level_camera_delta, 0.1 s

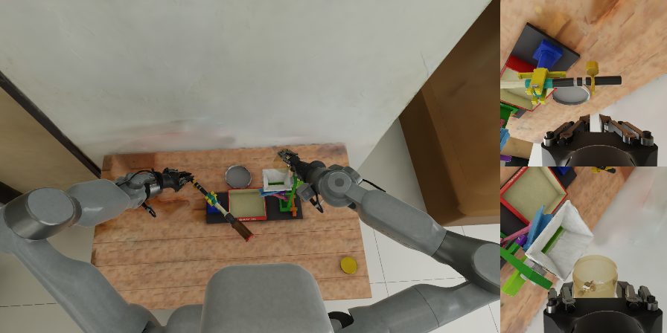R 119 962 502, -35 69 63, -58 -69 43, 60. L -218 1091 501, 50 72 49, -70 0 72, 16. Camera 1272, 0 90 44, 100 0 0

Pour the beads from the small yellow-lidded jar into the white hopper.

R497502494512499494459 L500500500500500500500
